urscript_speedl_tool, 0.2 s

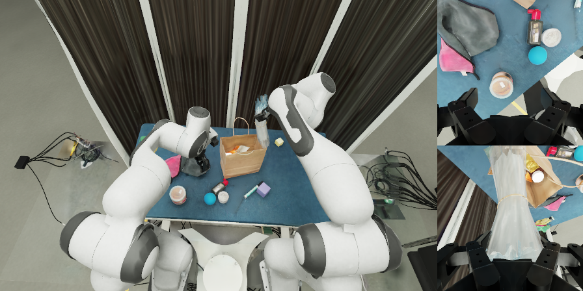R 186 770 651, -45 83 34, -63 -3 -78, 53. L -95 952 502, -11 99 -9, 67 0 -74, 85. Camera 1229, 1 85 53, 100 -1 0

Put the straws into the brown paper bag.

speedl(in_tool([-0.036, 0.078, 0.058, 0.14, -0.21, -0.26]), a=5) # right
rq_move(210) # right
speedl(in_tool([0.000, 0.000, 0.000, 0.00, 0.00, 0.00]), a=5) # left
rq_move(0) # left
